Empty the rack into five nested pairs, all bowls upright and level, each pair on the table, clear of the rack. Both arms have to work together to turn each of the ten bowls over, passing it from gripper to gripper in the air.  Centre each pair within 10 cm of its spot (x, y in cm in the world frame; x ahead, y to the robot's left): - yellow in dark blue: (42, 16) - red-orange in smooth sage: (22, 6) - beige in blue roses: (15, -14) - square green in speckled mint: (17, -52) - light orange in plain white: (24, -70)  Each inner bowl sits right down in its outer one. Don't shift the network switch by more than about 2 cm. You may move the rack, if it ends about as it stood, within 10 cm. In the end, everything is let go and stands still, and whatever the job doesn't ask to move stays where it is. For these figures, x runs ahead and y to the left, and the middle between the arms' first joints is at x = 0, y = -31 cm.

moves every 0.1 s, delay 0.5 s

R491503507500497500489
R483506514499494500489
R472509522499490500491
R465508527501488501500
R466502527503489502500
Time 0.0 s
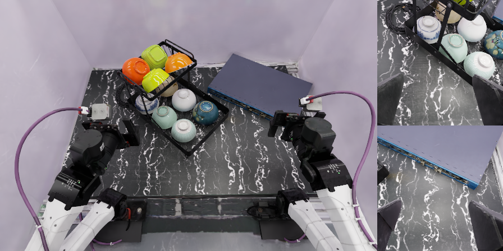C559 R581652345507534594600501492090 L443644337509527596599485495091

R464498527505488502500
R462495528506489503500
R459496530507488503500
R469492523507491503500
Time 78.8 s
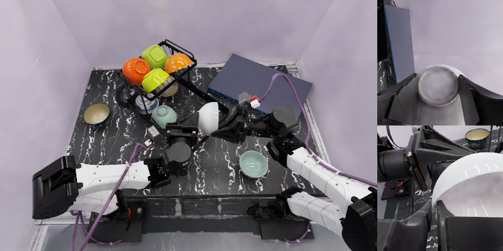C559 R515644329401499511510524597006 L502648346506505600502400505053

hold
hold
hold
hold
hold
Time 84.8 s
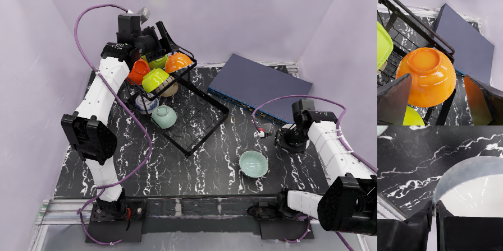C559 R594687330497599512535490593005 L479629409547543577580442483070

R503512484493499499496 L491507505500498504500
R502511484493500499496 L491507505500498504500
R502511484493500499496 L491507505499498503500
R502509486493500499496 L492507505499498503500
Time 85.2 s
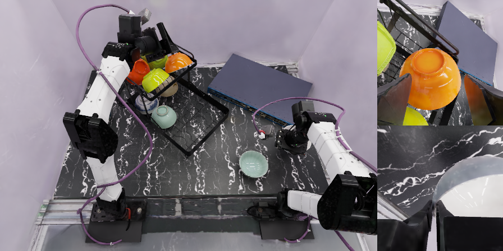C559 R597688329501599511535489593005 L479631410548544576580444482070

R501505490495500500496 L494506504499498502500
R501503492496500500496 L496504503
R500501493 L498500501
R499501495
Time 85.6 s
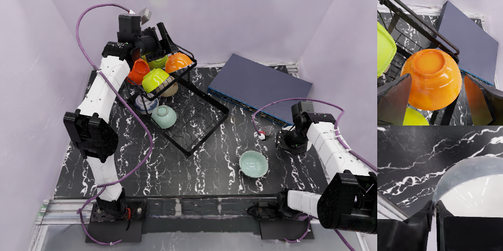C559 R597690329501600510534490594005 L479631411548544576581444481070

R499500497
L500498500
L501498500
L501498500
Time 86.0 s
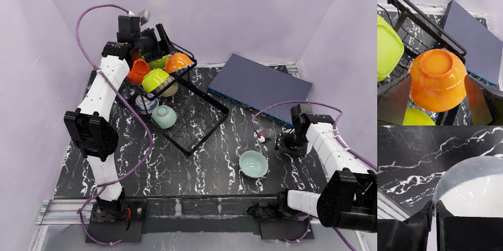C559 R598691326502600506534493594005 L477633412547546576582446482070

L501498500
hold
hold
hold
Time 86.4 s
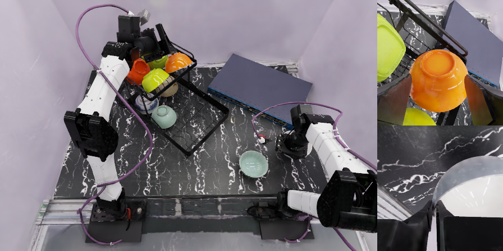C559 R598691325502600505534495594005 L477633412546546576583446483070

hold
R500506501500500502496 L504505506499500499496
R501512501500500503496 L508509512
R501516501500500503496 L512515516497500498500
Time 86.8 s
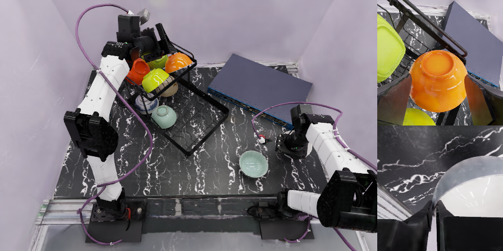C559 R598691325502600504534495594005 L477633412546546576583446483070

R500516504 L515521517496500498500
R499512508503499502496 L514519513496499498500
R499508509504499502496 L513514509498499498500
R499505509504499502496 L512505503
R499503508503500502496 L511502500
R498502507503500502514 L510503499
